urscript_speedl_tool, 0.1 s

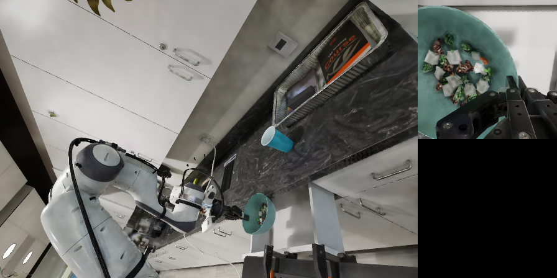R -544 478 660, 15 99 -8, -88 17 44, 5. Camera 529, -38 20 90, 47 88 0

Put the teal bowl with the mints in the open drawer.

speedl(in_tool([0.026, 0.081, 0.087, 0.00, 0.00, 0.00]), a=5)
rq_move(255)
